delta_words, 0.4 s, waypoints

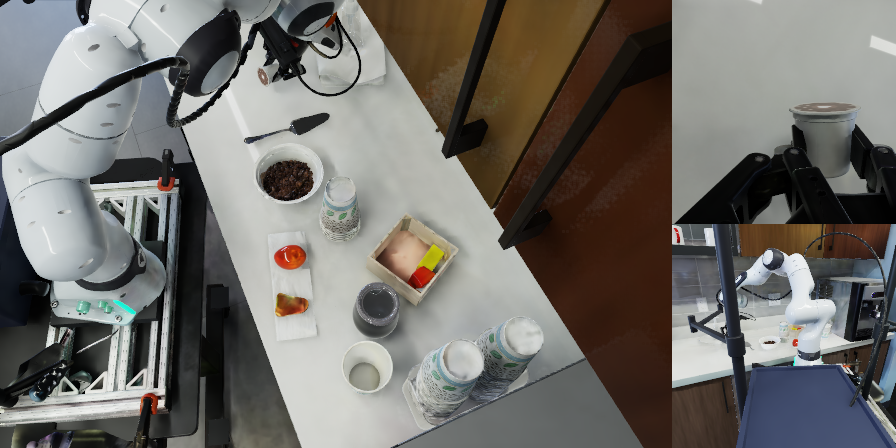R -152 978 901, -48 88 3, -53 -32 78, 35. Camera 1049, 0 89 45, 100 0 0

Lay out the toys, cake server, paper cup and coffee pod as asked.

R right 27 up 47 near 175 tipnear 3 cw 7 tipright 10 close 35
